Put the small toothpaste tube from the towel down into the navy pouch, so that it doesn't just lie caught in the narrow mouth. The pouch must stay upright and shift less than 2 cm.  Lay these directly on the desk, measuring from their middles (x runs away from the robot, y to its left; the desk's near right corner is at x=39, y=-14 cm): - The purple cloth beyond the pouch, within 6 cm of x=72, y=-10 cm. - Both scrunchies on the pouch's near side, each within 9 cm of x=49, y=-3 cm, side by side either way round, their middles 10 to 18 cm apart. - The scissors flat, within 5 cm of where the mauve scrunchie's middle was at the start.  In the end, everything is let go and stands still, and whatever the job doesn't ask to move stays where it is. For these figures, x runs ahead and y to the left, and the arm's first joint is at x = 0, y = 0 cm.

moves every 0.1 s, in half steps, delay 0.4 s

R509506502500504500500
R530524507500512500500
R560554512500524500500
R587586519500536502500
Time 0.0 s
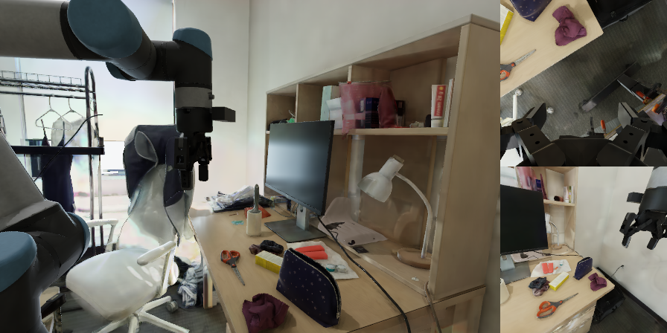C508 R468527377501600501484502401085

R600616524499546504500
R605638527499554504500
R597658529499556504500
R585668527499558502500
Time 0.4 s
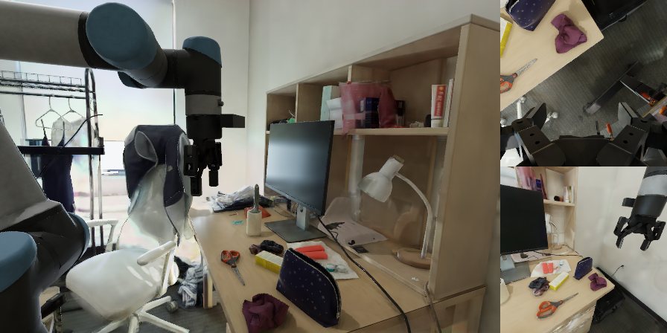C508 R476533379502600501474502403085

R568668525499556502500
R548658522499552502500
R531640517500544502500
R515610513500534502500
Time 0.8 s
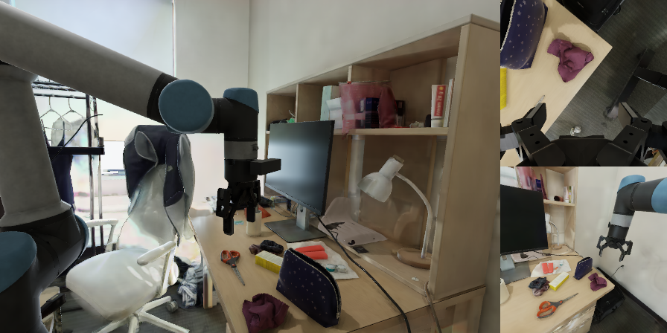C508 R495557383501600501444501417085

R506572507499522502500
R499534502499510502500
R494512501
R494504499
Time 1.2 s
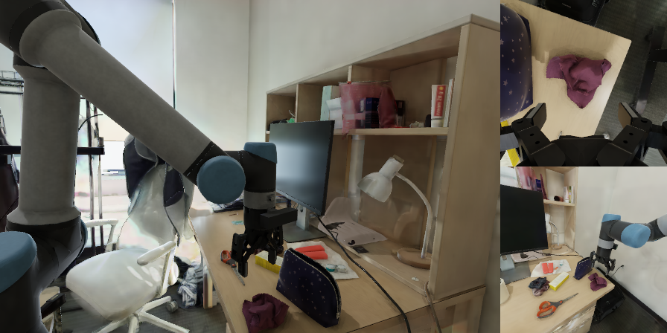C508 R505583387501600500422501438085

R494504499
R494504499
R496504499
R496502499
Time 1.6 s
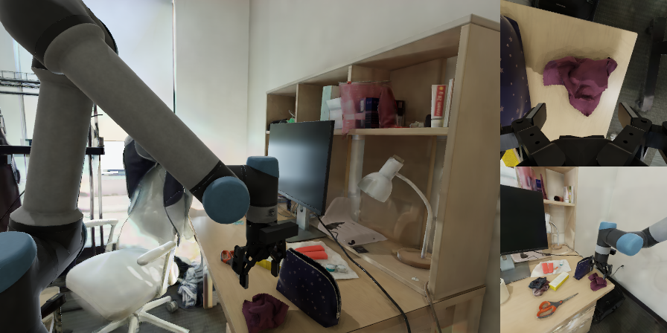C508 R505590388501600500417500444085

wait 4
R499510502
R497522505500502500500
R495530505500504500500
R493532504
R495532503
R497532503
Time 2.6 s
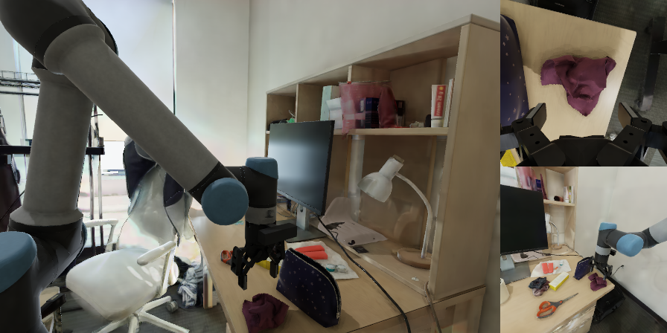C508 R505591388500600500417500444085

R499532502
R498532500
R498534500
R498534500
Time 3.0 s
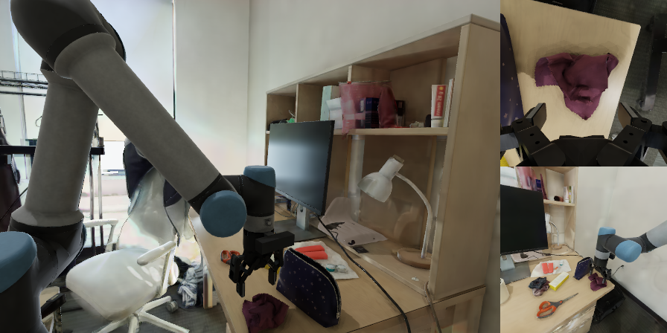C508 R504596389500600500416500445085

R498534500
R500532500
R500522500
R500518500
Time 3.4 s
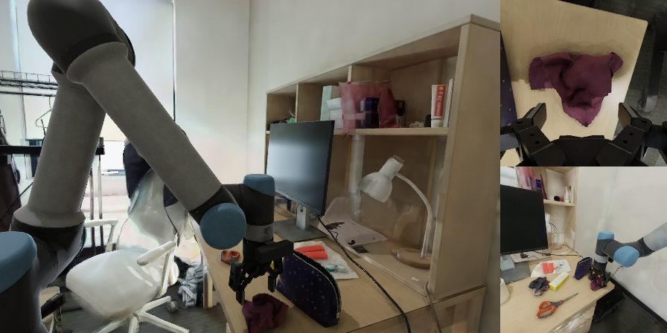C508 R504601389500600500416500445085

R498516500
R498516500
R498512500
R500506500500502502467
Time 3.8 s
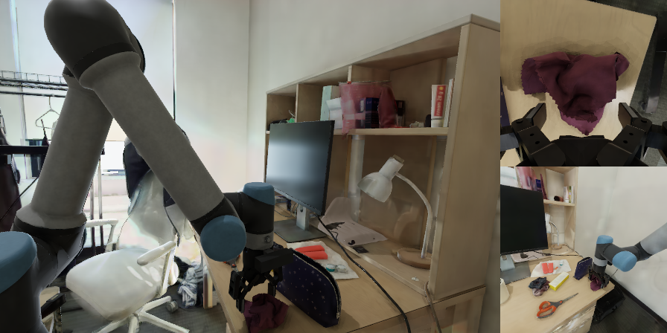C508 R504606389500600500416500445085

R500504500500502502467
R500504500500502500467
R500504500500500500483
R500504500500500500493
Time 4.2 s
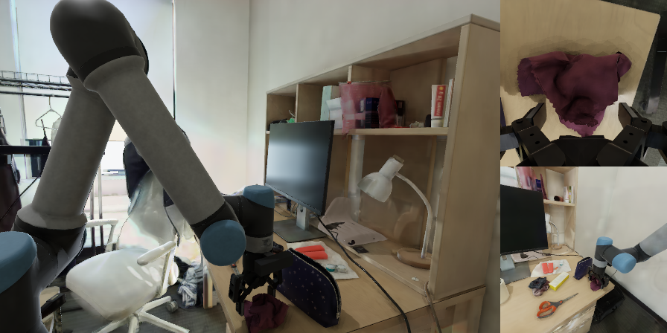C508 R504608389500600500416500445085

hold
hold
hold
hold
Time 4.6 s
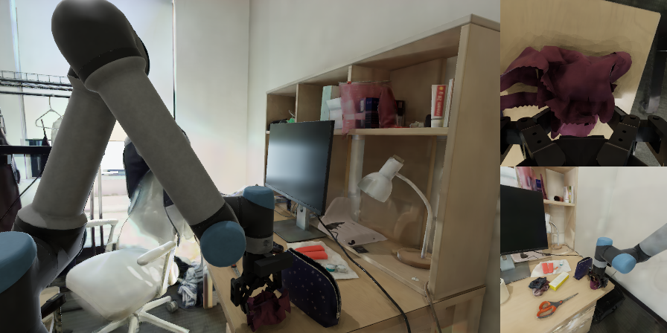C508 R503608389500600500416500446052

hold
hold
hold
hold
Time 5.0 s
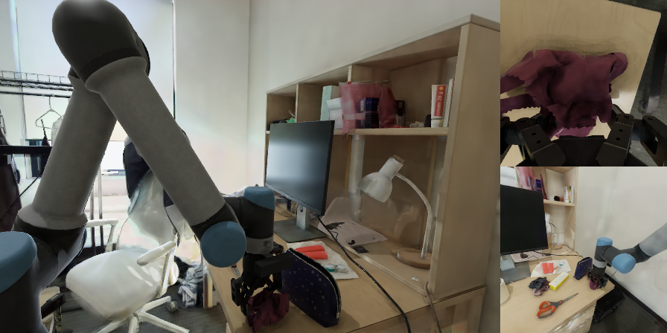C508 R503608389500600500416500446052

hold
hold
hold
R500488500
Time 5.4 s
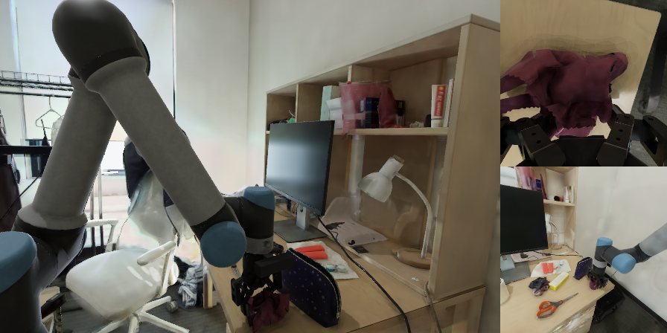C508 R503608389500600500416500446052

R500476500
R500466500
R502464500
R502462500
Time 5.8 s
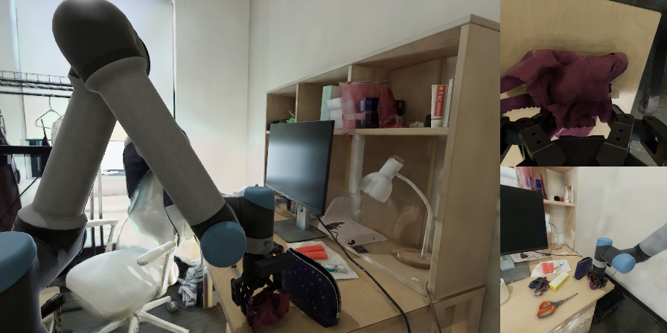C508 R503608389500600500416500446052

R502462501
R502474501
R502486501
R502494500
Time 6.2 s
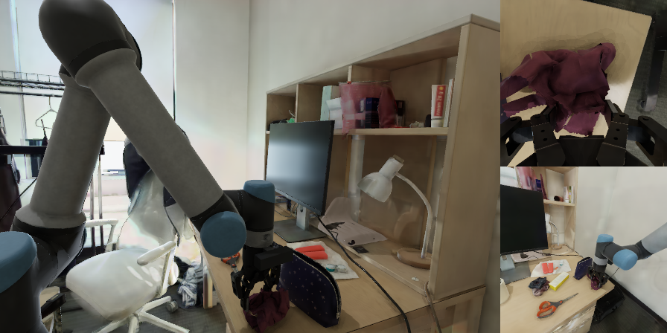C508 R503604389499600500416500446052

R502494500
R502496500
hold
hold
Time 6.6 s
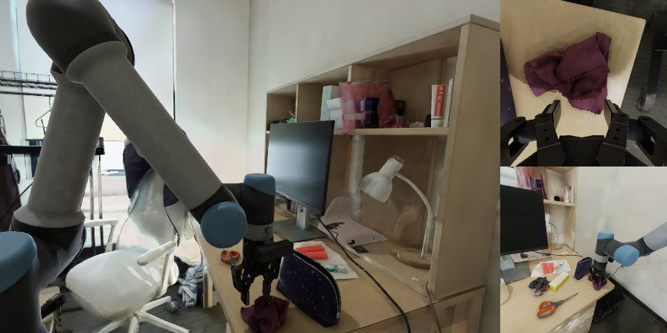C508 R503600389500600500416500446052

hold
hold
hold
hold
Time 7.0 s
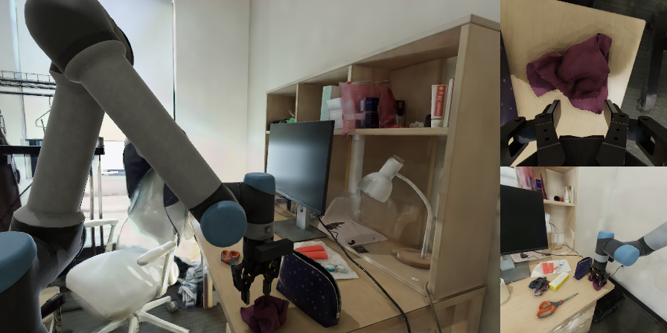C508 R503600389500600500416500446052

hold
hold
hold
hold
